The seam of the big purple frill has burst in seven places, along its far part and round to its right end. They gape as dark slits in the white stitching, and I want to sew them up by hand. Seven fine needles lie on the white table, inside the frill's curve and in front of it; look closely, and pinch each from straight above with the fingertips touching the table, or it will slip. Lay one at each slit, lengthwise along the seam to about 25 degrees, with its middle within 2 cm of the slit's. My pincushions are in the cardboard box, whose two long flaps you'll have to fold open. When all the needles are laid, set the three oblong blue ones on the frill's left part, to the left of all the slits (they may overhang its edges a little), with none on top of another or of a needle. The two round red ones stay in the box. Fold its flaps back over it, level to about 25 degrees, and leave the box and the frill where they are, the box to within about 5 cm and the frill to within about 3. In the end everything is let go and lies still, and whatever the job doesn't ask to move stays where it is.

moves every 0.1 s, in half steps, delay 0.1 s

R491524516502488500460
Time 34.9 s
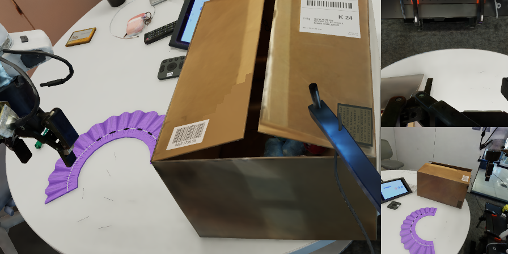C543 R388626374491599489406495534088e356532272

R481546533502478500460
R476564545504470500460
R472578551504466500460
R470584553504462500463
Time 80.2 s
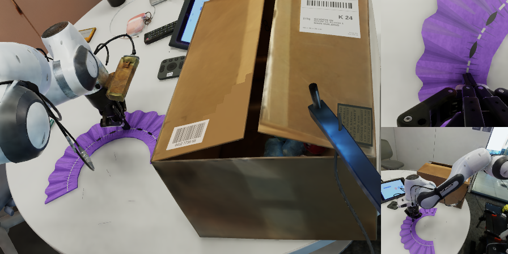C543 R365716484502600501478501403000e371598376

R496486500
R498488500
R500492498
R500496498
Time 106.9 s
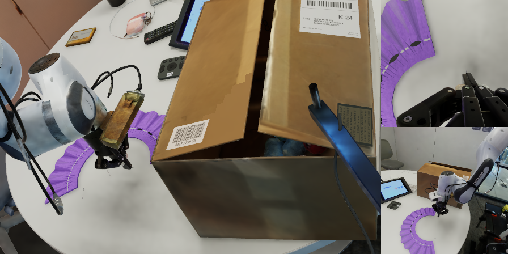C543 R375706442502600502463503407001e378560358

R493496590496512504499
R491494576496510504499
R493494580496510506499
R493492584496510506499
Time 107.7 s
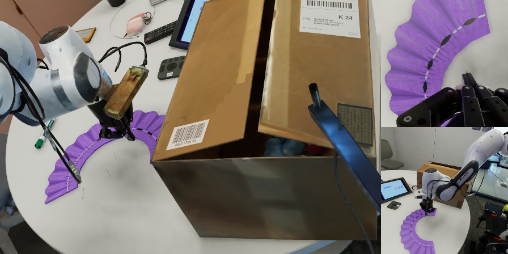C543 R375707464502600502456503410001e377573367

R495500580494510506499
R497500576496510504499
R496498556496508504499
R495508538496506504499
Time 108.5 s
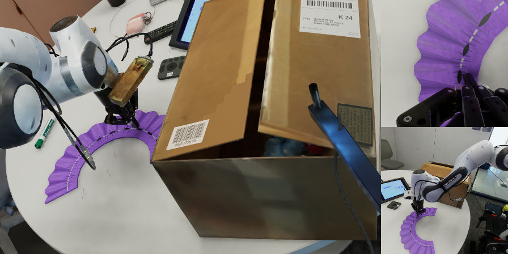C543 R375712478502600501451502413001e376588373

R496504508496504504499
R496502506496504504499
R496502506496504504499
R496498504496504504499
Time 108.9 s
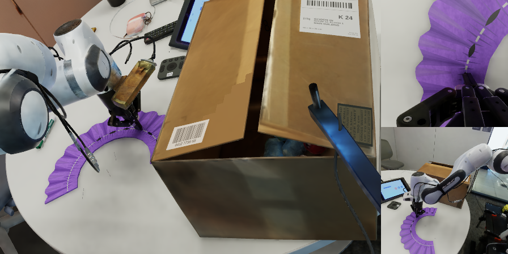C543 R375715480502600501450502413001e375592374

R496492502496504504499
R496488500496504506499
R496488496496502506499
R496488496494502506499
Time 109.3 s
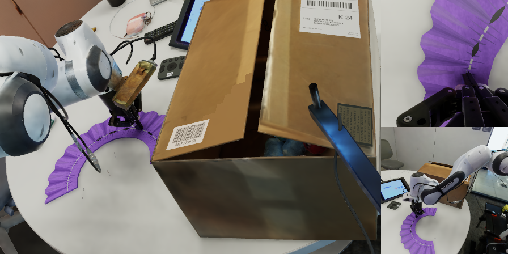C543 R375716481502600502450503414001e375593375

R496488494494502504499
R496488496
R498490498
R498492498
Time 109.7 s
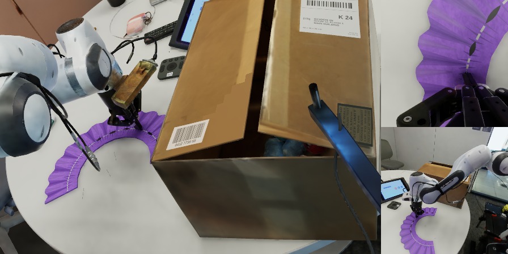C543 R374715480500600500448500415001e375594375

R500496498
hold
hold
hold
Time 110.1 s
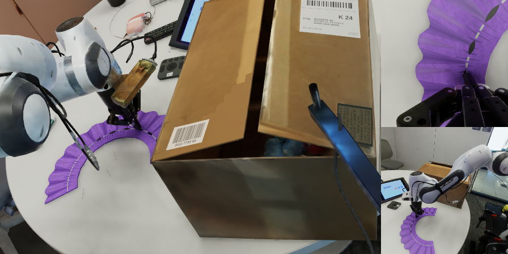C543 R374715480500600499449499414001e375594375

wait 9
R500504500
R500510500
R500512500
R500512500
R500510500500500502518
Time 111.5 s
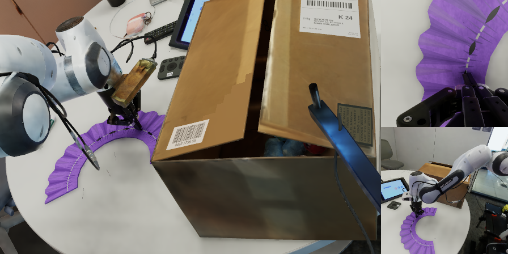C543 R375715480501600499449499414001e375594375

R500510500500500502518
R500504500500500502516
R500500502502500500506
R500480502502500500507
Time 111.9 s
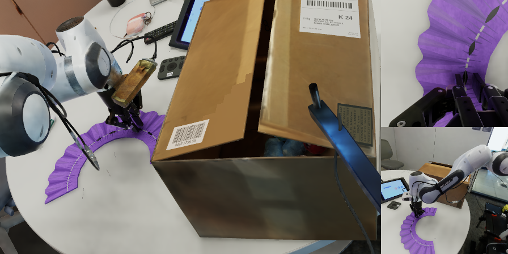C543 R374715480500600499449499414020e375593375

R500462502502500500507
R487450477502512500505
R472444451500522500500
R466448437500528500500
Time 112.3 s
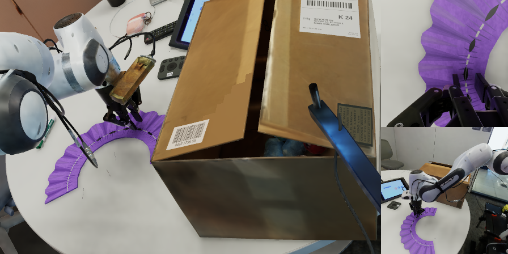C543 R373711479500600499447499415027e374589374

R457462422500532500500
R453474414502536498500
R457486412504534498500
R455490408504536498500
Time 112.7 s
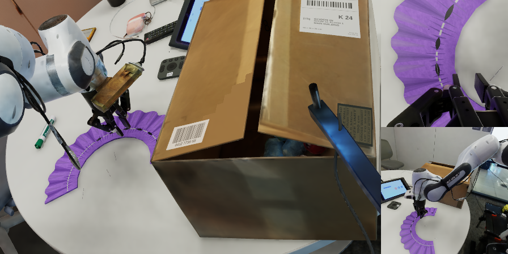C543 R367707470499600497435497424027e372579370

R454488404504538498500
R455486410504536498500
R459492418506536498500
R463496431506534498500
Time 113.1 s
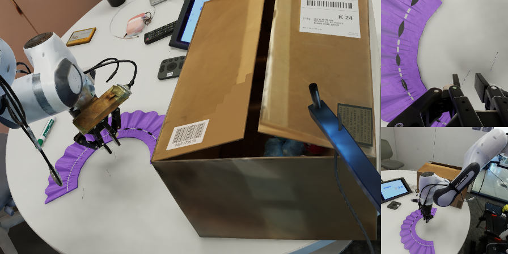C543 R360708457499600496424497435027e369571367

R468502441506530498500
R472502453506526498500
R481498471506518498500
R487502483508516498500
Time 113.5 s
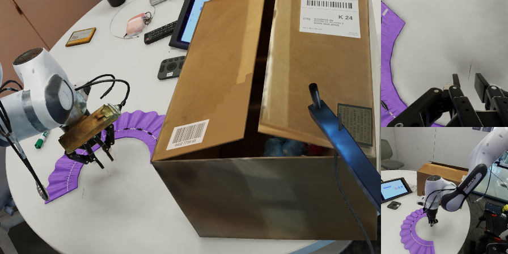C543 R357710450500600496417498444027e366567365

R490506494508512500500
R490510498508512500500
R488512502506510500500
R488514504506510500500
